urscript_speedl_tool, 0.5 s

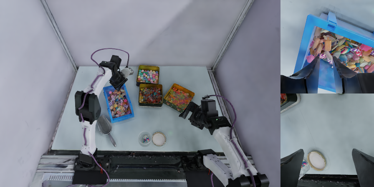R 269 816 380, -19 79 59, 83 45 -34, 84. L -153 824 608, 20 95 26, 65 7 -76, 22. Camera 951, 0 83 56, 100 0 0

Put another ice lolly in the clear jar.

speedl(in_tool([0.000, 0.000, 0.000, 0.00, 0.00, 0.00]), a=5) # right
rq_move(0) # right
speedl(in_tool([-0.007, -0.002, 0.018, 0.00, 0.01, 0.01]), a=5) # left
rq_move(190) # left
